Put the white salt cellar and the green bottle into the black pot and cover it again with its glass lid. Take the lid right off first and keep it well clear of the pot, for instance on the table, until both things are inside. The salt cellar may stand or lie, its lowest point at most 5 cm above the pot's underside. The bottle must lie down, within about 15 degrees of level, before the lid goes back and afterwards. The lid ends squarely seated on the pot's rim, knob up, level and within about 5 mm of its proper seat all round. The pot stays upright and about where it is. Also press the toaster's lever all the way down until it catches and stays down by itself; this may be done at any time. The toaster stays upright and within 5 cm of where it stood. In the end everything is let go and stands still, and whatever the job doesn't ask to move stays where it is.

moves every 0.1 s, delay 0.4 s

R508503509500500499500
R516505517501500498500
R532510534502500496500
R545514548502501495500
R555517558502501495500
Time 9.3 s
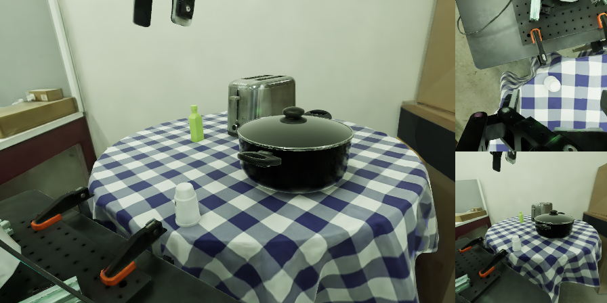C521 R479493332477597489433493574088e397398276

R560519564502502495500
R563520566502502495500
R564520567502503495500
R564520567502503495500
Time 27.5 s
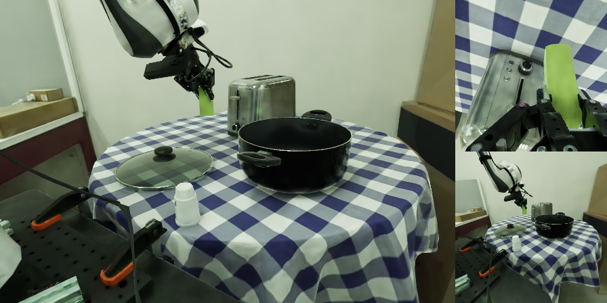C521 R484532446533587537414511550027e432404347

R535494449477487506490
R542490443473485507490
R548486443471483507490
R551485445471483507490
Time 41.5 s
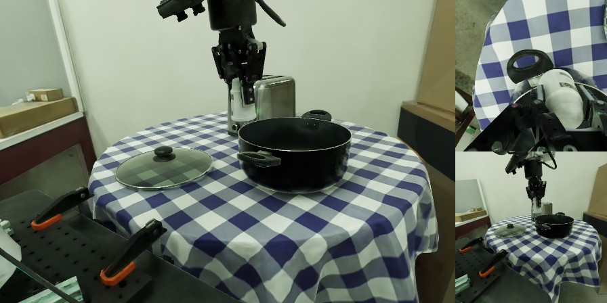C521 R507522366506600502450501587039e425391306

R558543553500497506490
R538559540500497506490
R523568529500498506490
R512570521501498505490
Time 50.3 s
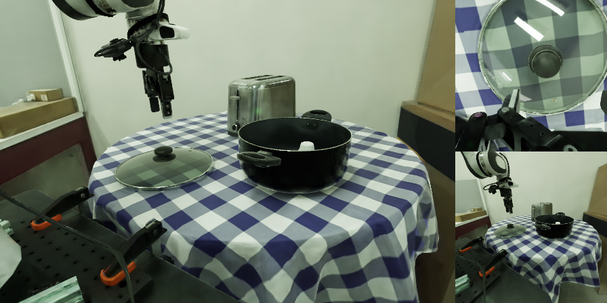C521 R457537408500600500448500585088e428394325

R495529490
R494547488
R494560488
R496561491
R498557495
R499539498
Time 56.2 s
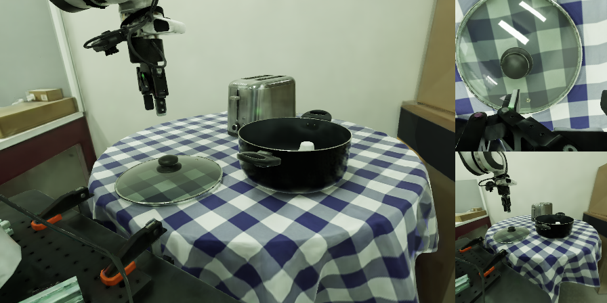C521 R456535401499600497447502585088e425392320

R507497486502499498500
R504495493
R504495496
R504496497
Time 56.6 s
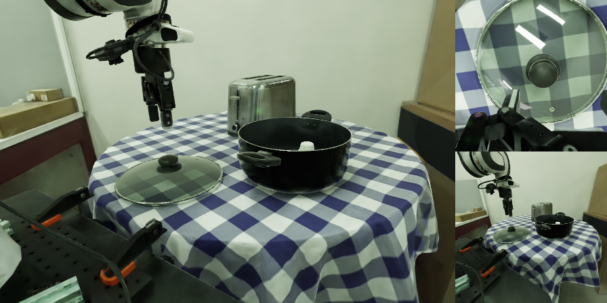C521 R460539391498600496448502585088e425392318

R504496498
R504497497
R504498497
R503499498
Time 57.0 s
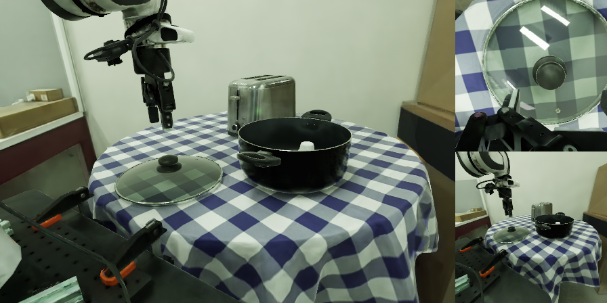C521 R461539389499600497448502585088e425391317

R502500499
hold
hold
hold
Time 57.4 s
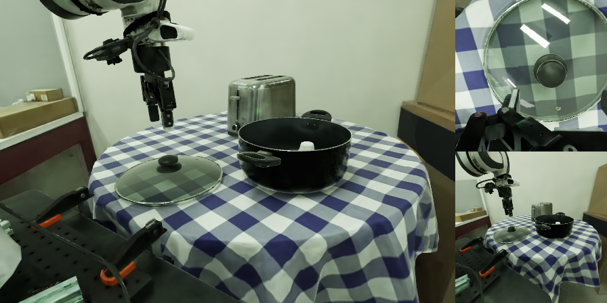C521 R462538388500600498447501585088e424391315

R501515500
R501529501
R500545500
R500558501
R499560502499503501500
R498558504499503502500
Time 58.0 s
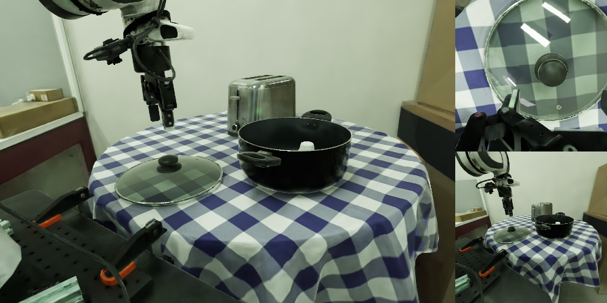C521 R462539388500600499447501585088e425391316

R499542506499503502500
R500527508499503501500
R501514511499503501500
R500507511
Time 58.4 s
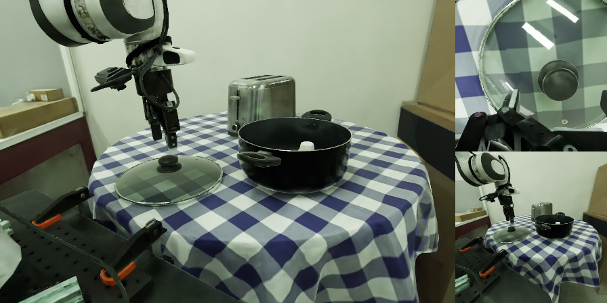C521 R462551386501600500445501584088e432394325

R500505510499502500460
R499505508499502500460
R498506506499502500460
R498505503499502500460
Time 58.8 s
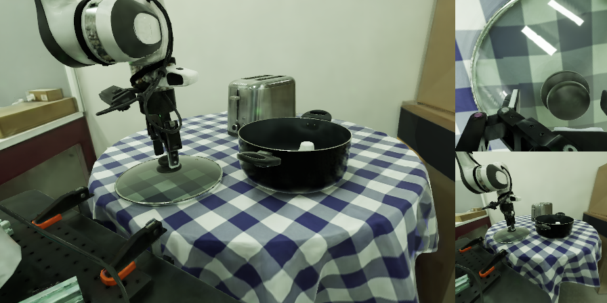C521 R462558386500600499446500584088e438398332

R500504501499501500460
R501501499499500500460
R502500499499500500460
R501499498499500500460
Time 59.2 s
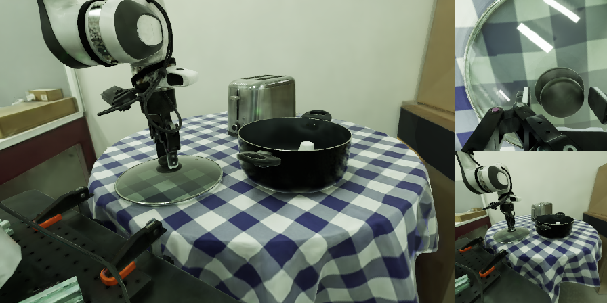C521 R462559388500600500447500585062e438398333

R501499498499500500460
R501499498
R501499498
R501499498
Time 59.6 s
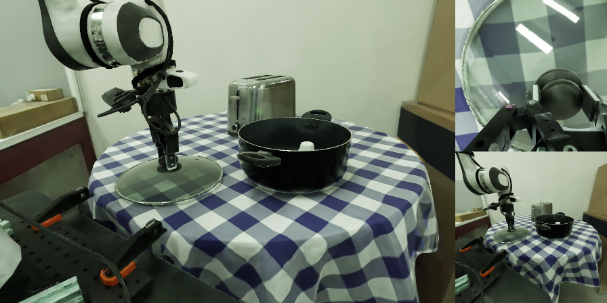C521 R462560388500600499447501585048e439399334

hold
hold
hold
hold
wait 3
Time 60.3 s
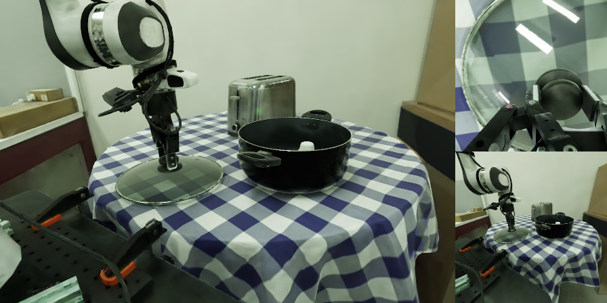C521 R462560388500600499447501585048e439399334

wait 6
R499482499
R499464499
R500437501
R500414506504499499490
R504399507505499498490
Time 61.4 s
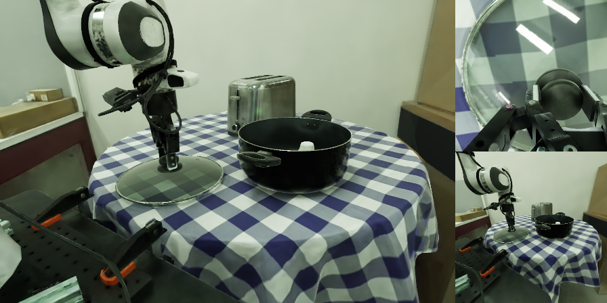C521 R462559388500600498448502585048e438399333

R506392506506498498490
R525404504506498498490
R543419506506498499490
R566449508506499499490
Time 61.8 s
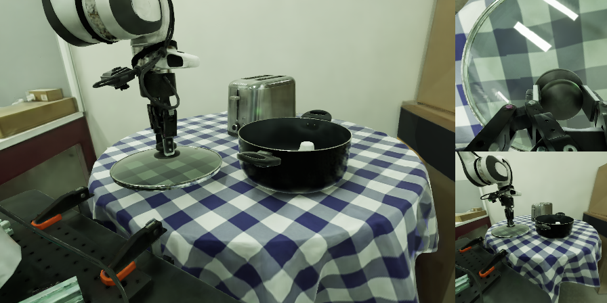C521 R462551387498600493449504586048e433395327

R582474511506499500490
R591494513505499501490
R596506515503498501490
R599511518502497500490
